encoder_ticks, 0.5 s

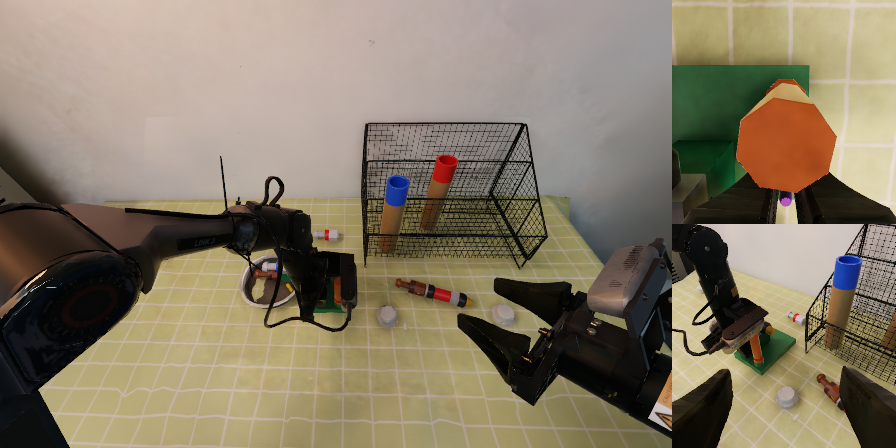R joints 38 28 -17 -11 13 12, 180 -148 238, 72 59 -37, 63 -78 -3, 69. L joints -34 113 -69 -15 44 68, 301 68 32, 2 -16 -99, -100 1 -2, 7. Camera 20 22 548, 69 2 -73, 1 -100 -2
2476,2370,1851,1926,2194,2179,69,1659,3333,1268,1876,2549,2824,7

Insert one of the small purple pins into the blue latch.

2476,2370,1851,1926,2194,2179,69,1691,3176,1259,1925,2669,2675,0
